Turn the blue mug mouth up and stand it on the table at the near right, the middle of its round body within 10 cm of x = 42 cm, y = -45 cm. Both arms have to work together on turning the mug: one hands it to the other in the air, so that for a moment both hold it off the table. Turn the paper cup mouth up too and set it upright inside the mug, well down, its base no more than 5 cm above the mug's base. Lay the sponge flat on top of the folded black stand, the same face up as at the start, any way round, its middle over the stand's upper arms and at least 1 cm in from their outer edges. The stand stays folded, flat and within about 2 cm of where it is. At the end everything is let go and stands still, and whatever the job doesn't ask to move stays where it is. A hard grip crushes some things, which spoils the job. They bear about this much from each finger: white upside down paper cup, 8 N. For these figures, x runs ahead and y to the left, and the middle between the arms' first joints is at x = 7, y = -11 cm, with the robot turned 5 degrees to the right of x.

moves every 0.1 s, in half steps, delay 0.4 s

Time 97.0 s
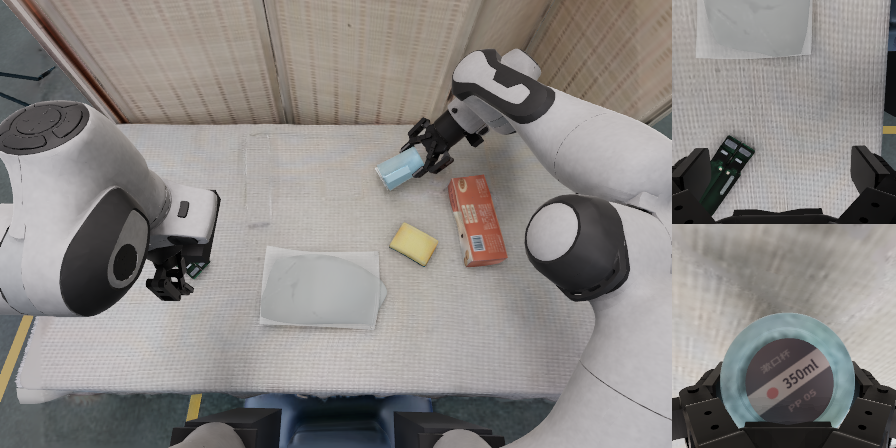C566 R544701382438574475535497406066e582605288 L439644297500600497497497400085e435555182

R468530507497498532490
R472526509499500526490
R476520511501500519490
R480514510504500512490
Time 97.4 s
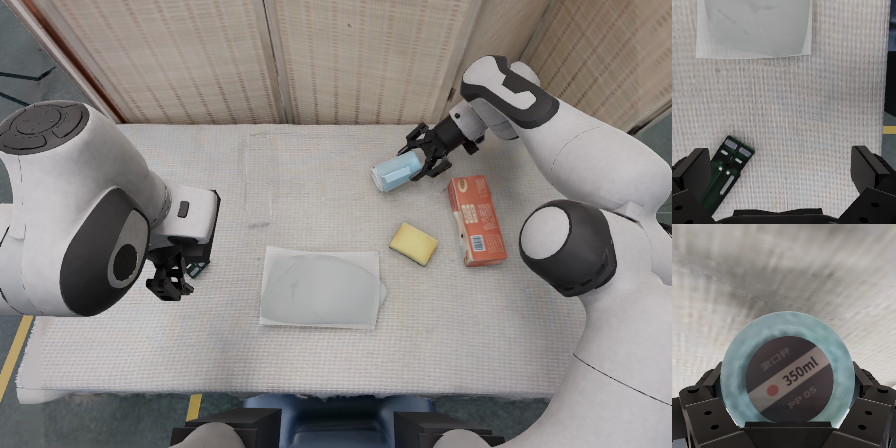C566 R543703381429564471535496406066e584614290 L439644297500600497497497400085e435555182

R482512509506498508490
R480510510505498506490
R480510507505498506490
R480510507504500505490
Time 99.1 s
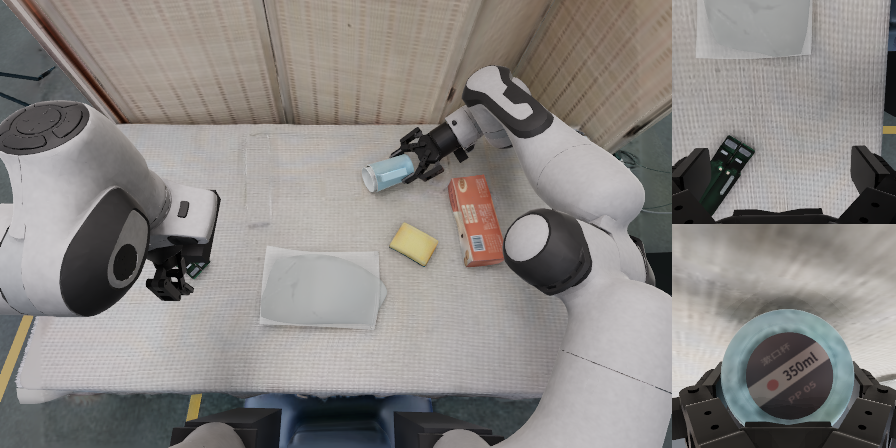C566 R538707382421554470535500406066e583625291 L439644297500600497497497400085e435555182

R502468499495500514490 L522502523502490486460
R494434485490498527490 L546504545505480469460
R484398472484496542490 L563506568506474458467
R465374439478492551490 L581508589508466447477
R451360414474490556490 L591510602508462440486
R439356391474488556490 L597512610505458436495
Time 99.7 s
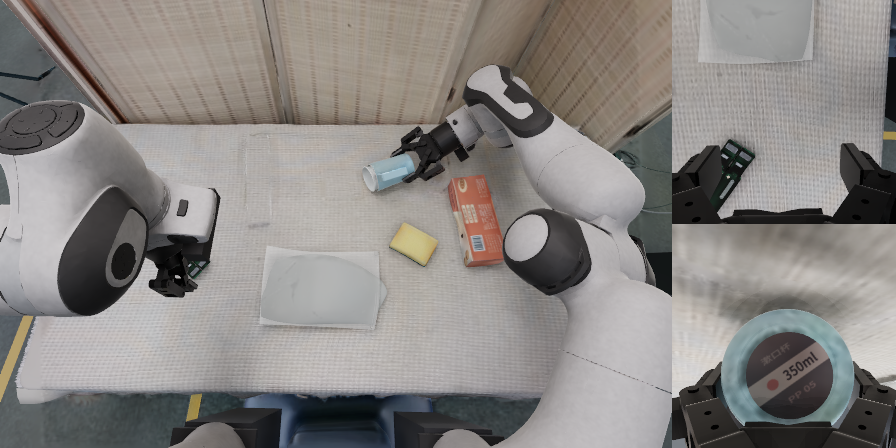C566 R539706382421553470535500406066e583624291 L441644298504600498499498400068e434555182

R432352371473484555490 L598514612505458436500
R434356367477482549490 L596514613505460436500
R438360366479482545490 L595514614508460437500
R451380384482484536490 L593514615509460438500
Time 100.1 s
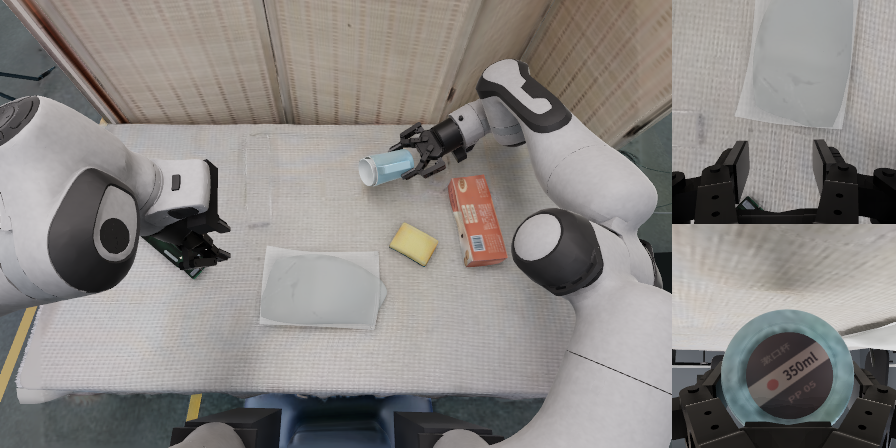C566 R534693377413535465537500407066e586623290 L452644308530595506515502401040e432552189

R463398400485488531490 L590516615509460438500
R478422427491490522490 L597526617508464444500
R490440446492494516490 L605536621509466448500
R496450461495494514490 L605550614507474465500
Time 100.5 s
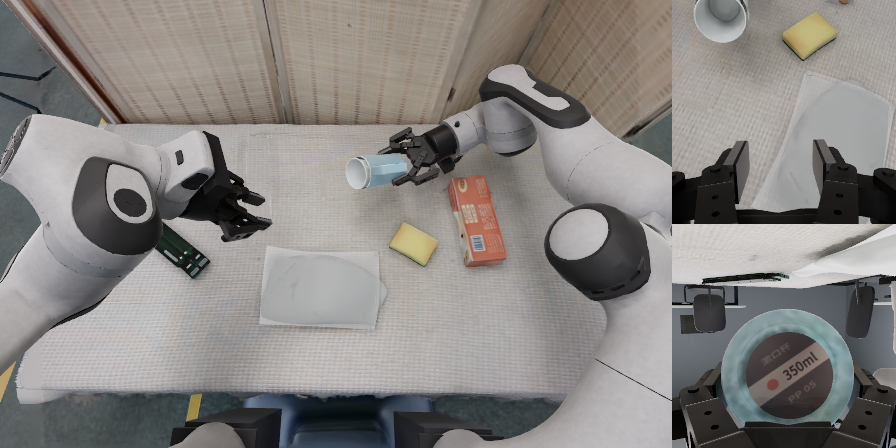C566 R525679363410512458543500409066e591614287 L467644323558579520536496407040e428549202

R499454468496496511490 L600564605505482479500
R498456474496496511490 L582564586502490493500
R497456475497496510490 L565556571503494500500
R499462478497496510490 L540538550
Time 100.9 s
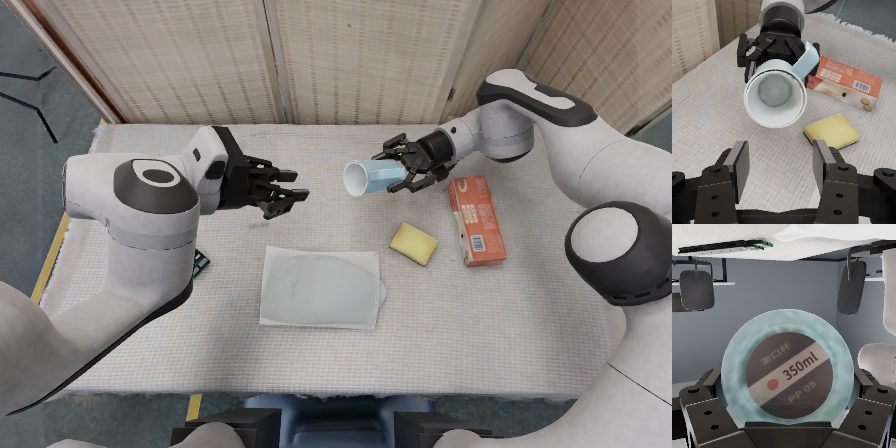C566 R522673356411505455545499411066e593608285 L483645336576555535550485415040e430548217

R500474483499496506490 L521524535
R501486492 L506512525
R500496497 L500506517
L501506514
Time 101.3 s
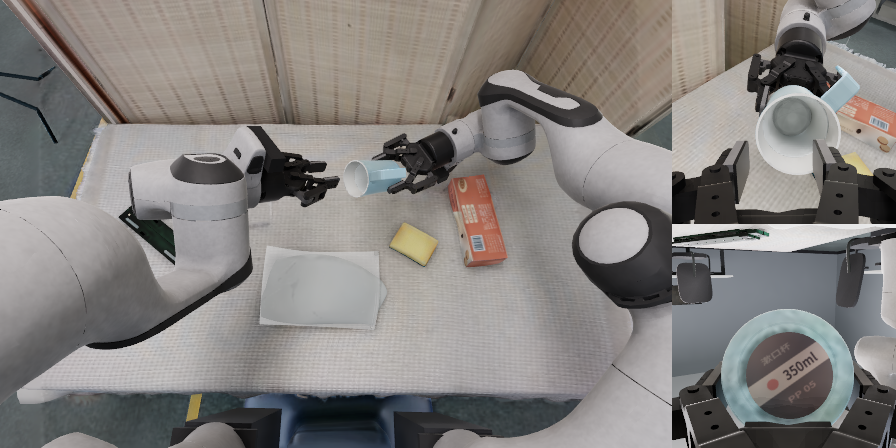C566 R521670354411502454546499411066e594607284 L495653346578549539553481418040e438549231

R500504503 L500508513
R500504503 L503508510
R500504503 L503508508
R500504503 L505506504
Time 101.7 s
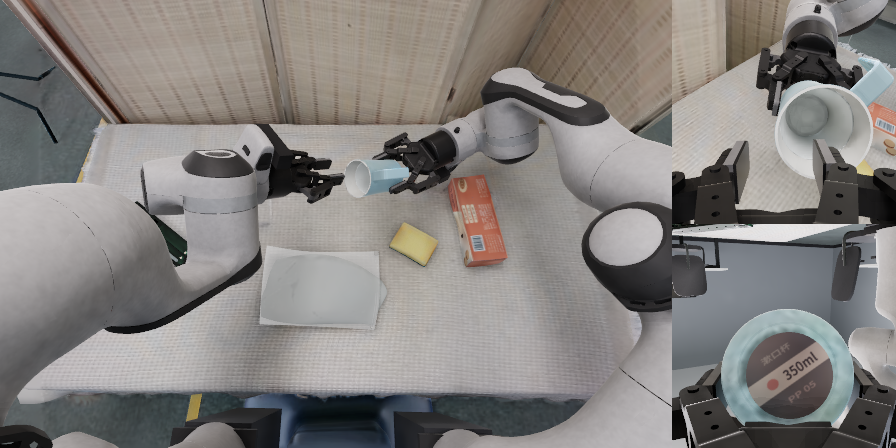C566 R521667352412500453547500412066e595605283 L496654348578549540554482418040e440550235

R500504503 L504504502
R500504503
R500504503
R500504503
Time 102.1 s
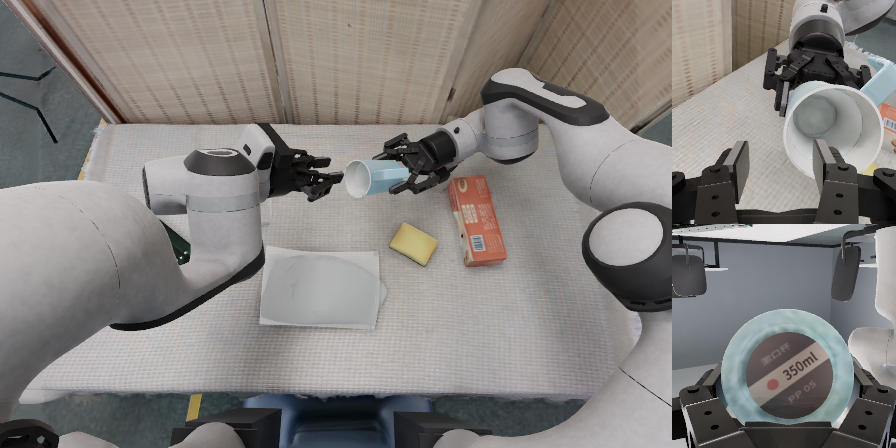C566 R521667352412500453547500412066e595605283 L496655350576550541555483418040e440550235

R500504503
R500504503
R500504503
R500504503
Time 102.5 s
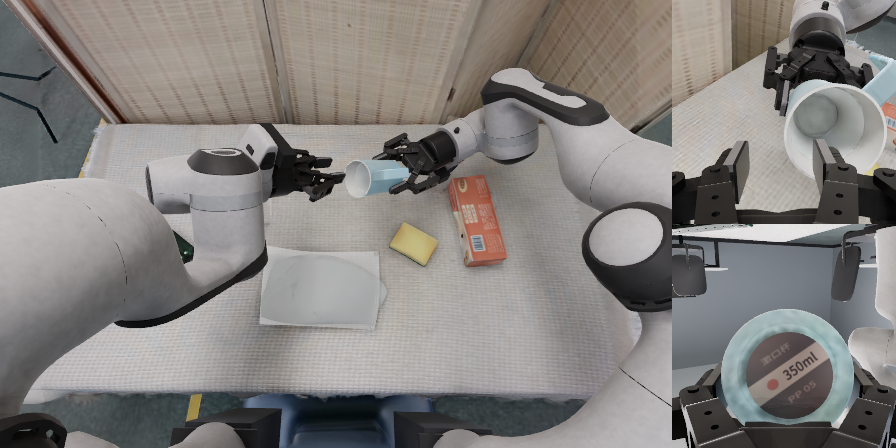C566 R521667352412500453547500412066e595605283 L497655350576550541555484418040e441550236

R501504504
R501502504
R501502504
R501500504
R501500504
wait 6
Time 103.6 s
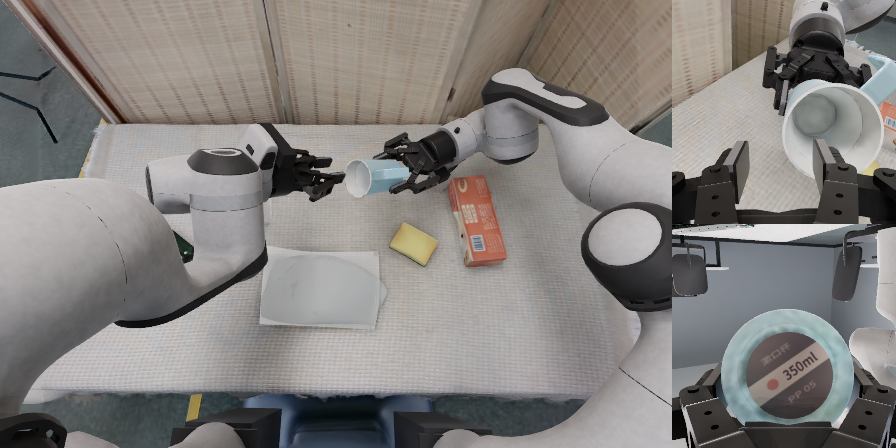C566 R522667353411500453547500411066e595606283 L497655350576550541555484418040e441550236

hold
hold
L511502502
L522506506
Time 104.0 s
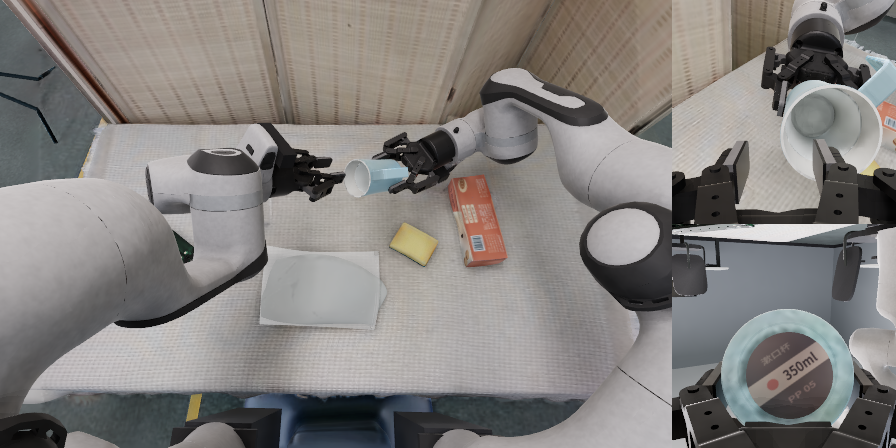C566 R521667353412500453547500412066e595606283 L497655350576550541555484418040e441550236

L537514513
L549524519
L549532523
L547538527
L533534525
L521528522
L513520518
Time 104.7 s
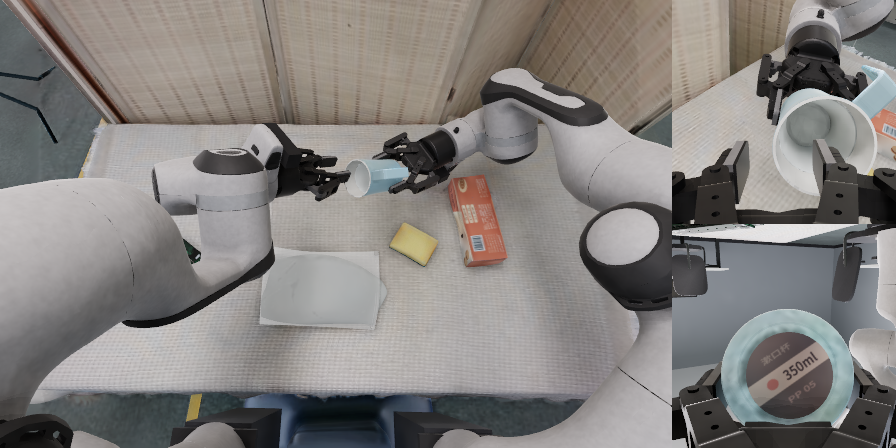C566 R521667353412500453547500412066e595606283 L500655350577549542555483418040e442550237

L508516514
L507512510
L506508505
L504506502
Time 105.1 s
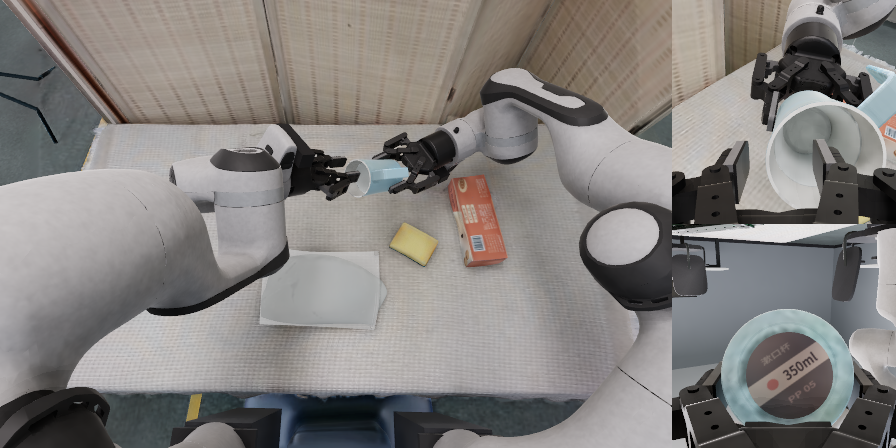C566 R521667353412500453547500412066e595606283 L504658352577549541555483418040e444552240

hold
hold
hold
L499496498
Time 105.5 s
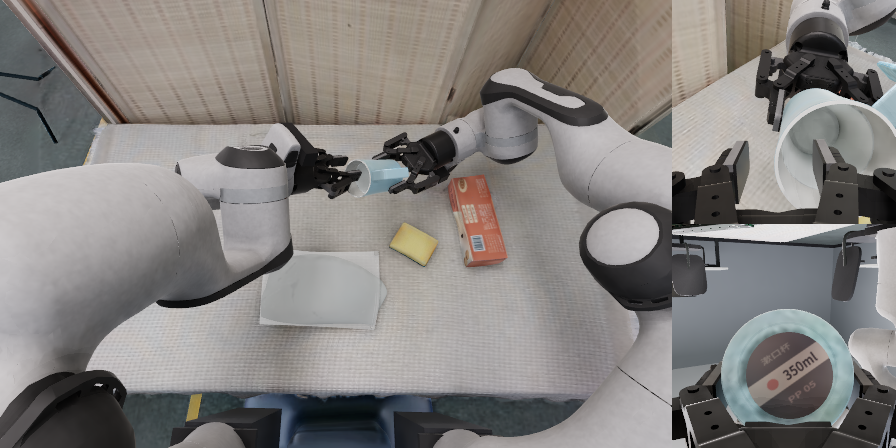C566 R521667353412500453547500412066e595606283 L505659354576550541555484418040e446552242

L499496498
L499496498
L499496498
L499496498
L499496498
hold
L499496498500500500460
L499496498500500500460
L499496498500500500463
L499496498500500500472
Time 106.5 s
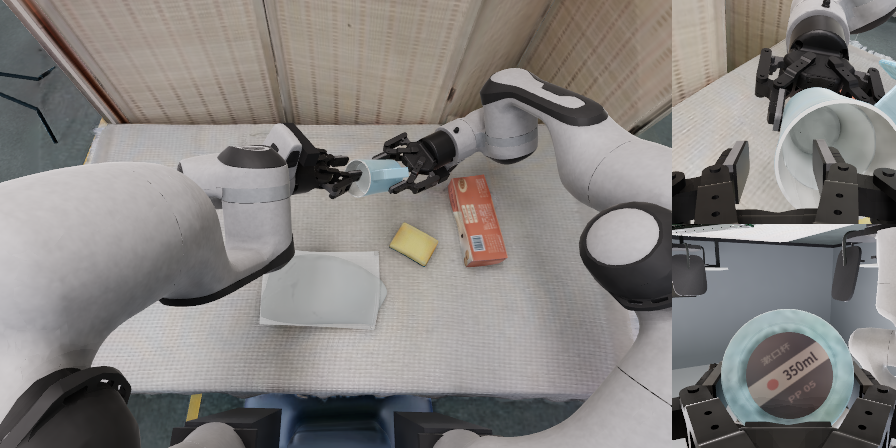C566 R521667353412500453547500412066e595606283 L506660354576550541555484418040e446553243

L499498498500500500482
L499500498500500500491
L499500498499500498494
L499502498499500498494
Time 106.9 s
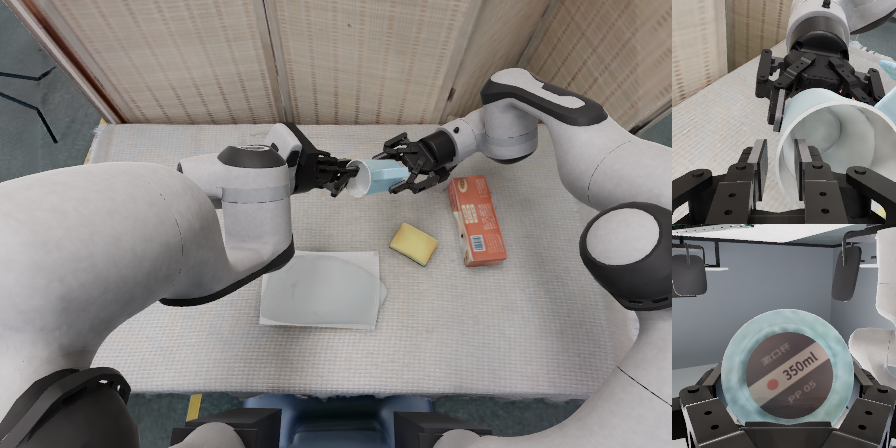C566 R521667353412500453547500412066e595606283 L506660354576550541555484418014e446553243

L499502498499500498494
L499502498
L499500498
R497502500500500500519
R497502500500500500519
R497502500500500500519
R500502500500500500512 L499500498
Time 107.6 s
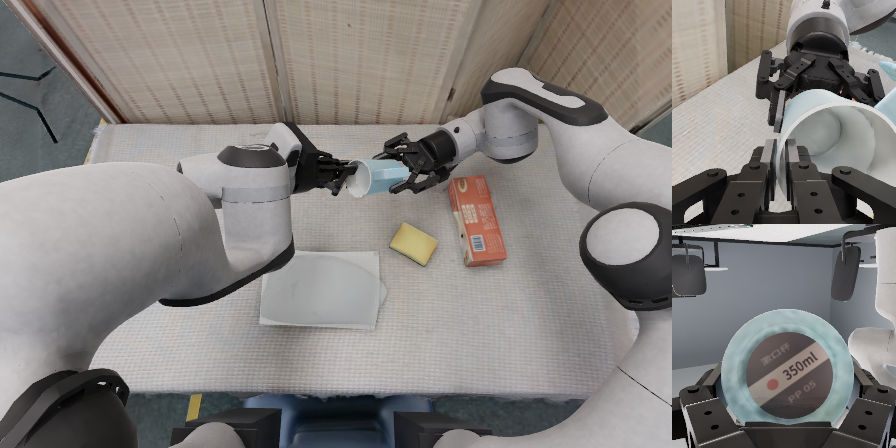C566 R522667353412500453547500412066e595606283 L506659354576550541555484418006e446552243

R517502510 L483488490
R537502520 L467476482
R577500530500504497500 L468462454499506508494
R613500538499506496500 L474452427496512518494
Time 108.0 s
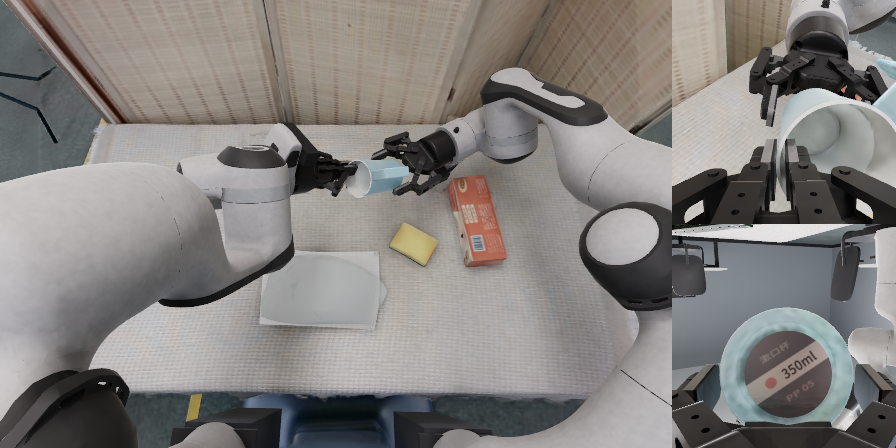C566 R521667353412500453547500412083e595606283 L505660354576550541555484418006e446552242

R645496517500514487500 L535468412493518530494
R665492495501522482500 L592490409491522542494
R673488464501528474500 L645512410491524549494
R671478438502532469500 L672532417490526554494
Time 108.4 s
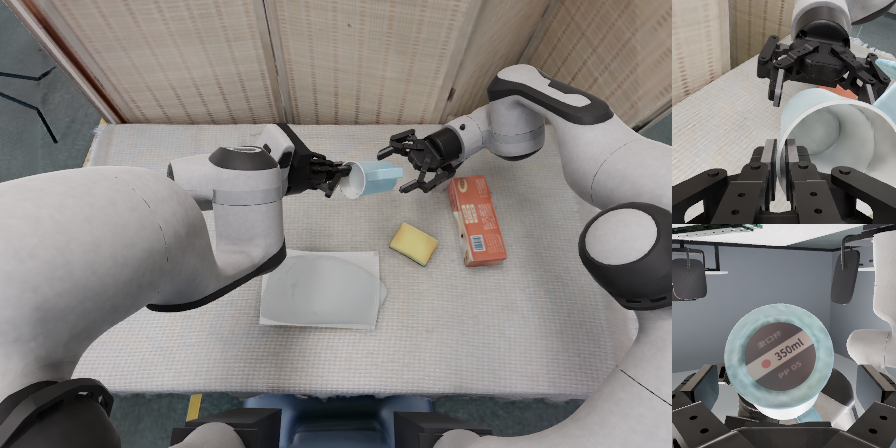C566 R527667355412502453547500412085e596606283 L502658352576552540554485418006e444551240

R660474421503534463500 L675540427492526556494
R652478412506536458500 L670544444493524555494
R644482408507536455500 L667548456494524552494
R641488405507534455500 L667552463494522552494
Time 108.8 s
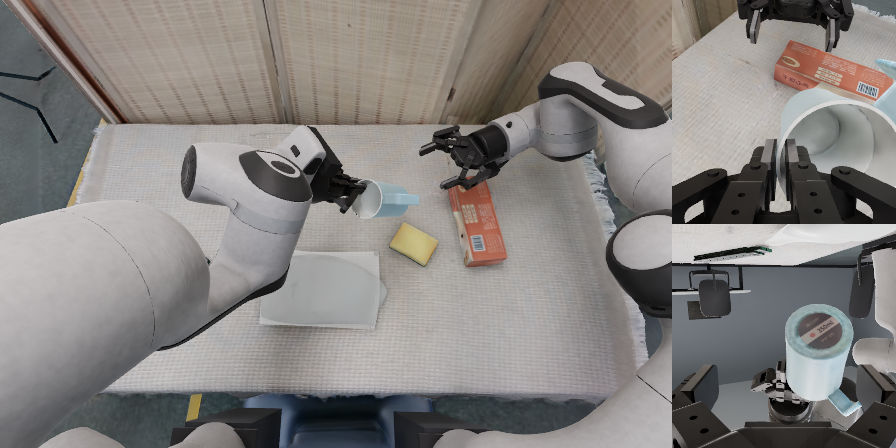C566 R551667356408510463537496407085e603602277 L513657338568567529547490412006e443549232

R640490406507534455500 L671552465494522552494
R641492408508536457500 L676554462491522552494
R643492411508536457500 L677554461489524553494
R645492413509536458500 L677554463490524554494
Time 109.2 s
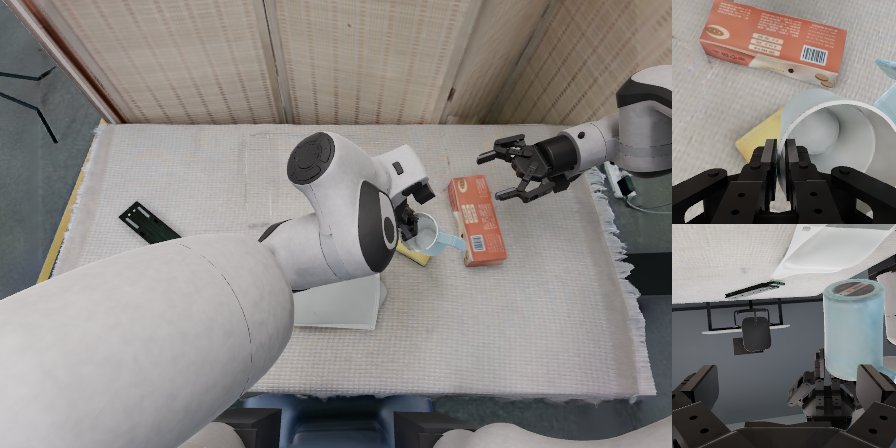C566 R577662347406527479519491402085e608586263 L537661325549586515534497406006e451551234

R646492414508534457500 L673560469492524553494
R646492414508534457500 L670566474494522552494
R636492422507532460500 L633594491497516540494
R625494427508528464500 L598620507500510527494
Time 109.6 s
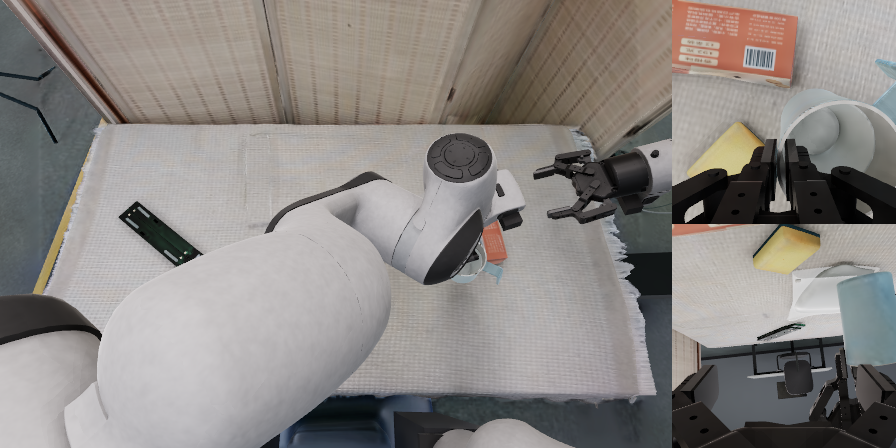C566 R601660336411545496499490400085e605572250 L560667314527596506521500402006e465557240

R596498441507522470500 L557624520500504517494
R571502455507516475500 L529612526501502512494
R536506471505510484500 L516582525503500508494
R512510483504504489500 L515554521505500504494
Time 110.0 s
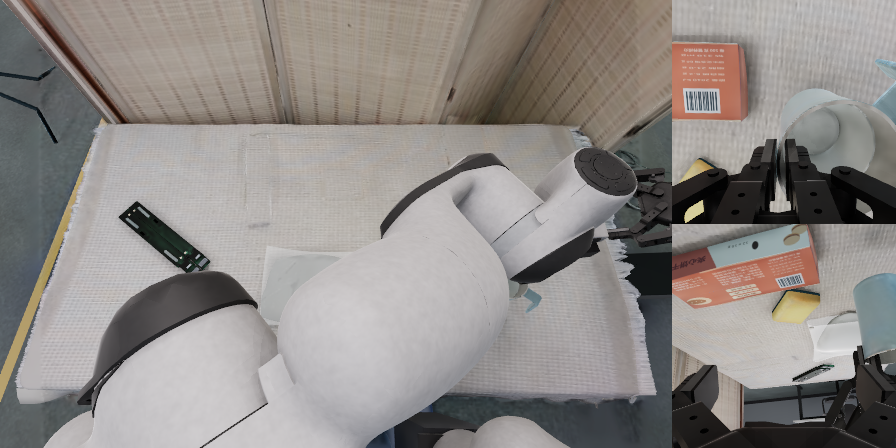C566 R627657324424563514478494403085e600563240 L583676306505600499509499400006e483571246

R499512488504500492500 L518528517506502501494
R496512491504500495500 L520518513506502501494
R497512492504498495500 L518518511
R497510492504498495500 L518518511
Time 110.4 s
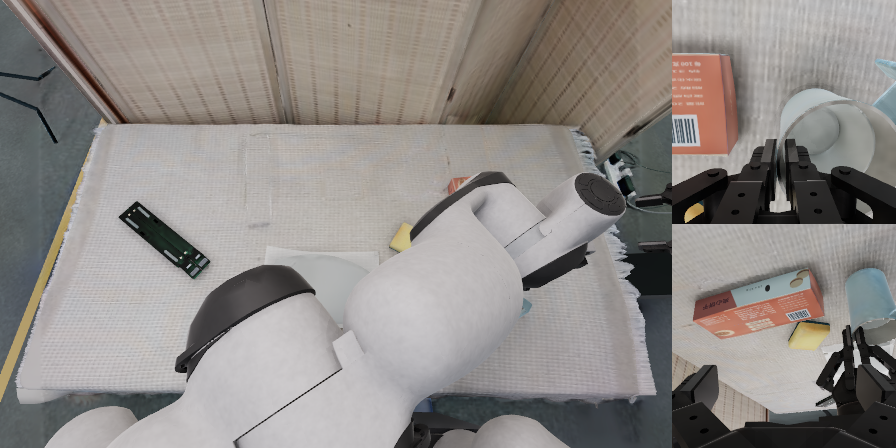C566 R636655319430569520471497404085e598560236 L584690307500600498509498400006e491579250

R497508492 L518518511
R498504494 L517518510
R499500496 L514518509
L511518504
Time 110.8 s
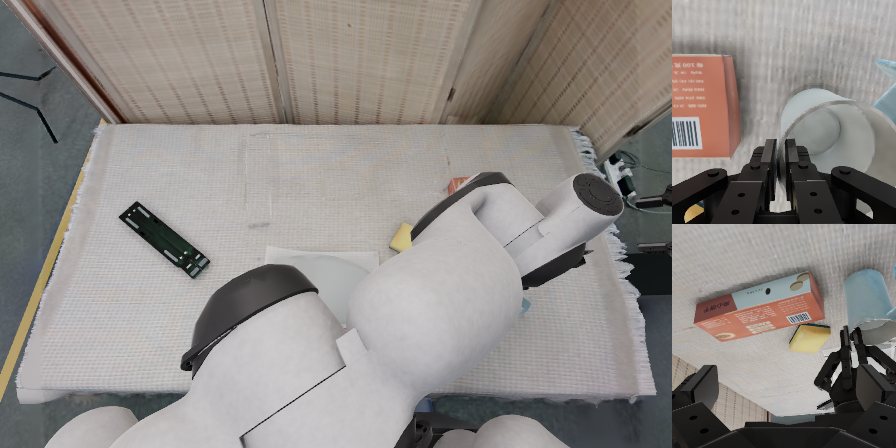C566 R636656319431570520470498405085e597560236 L584691307500600498509498400006e491580250

L507518502
L506518501
L503518500
L503518500
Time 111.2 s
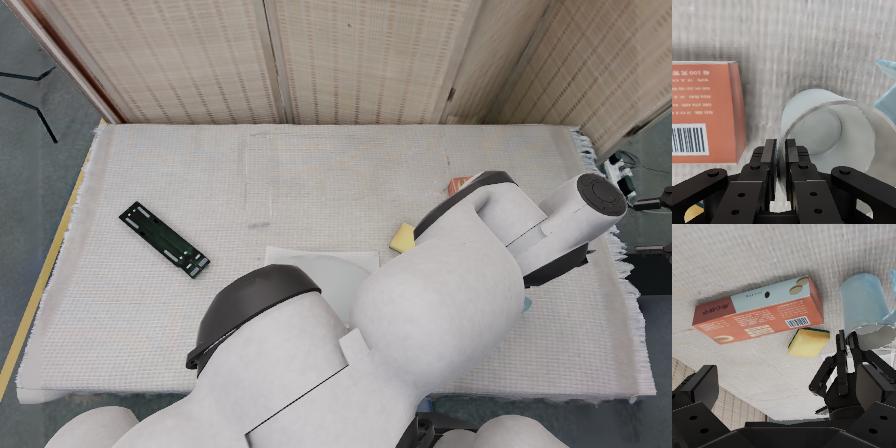C566 R635657318432571520471500404085e596559236 L585691308500600499508499400006e492581251

L502518499
L502518499
L502518499
L502518499
L500518500
L500518500
L500510500501498502540
L500504500501498502540
L500502500501498502540
L503492500500500500540
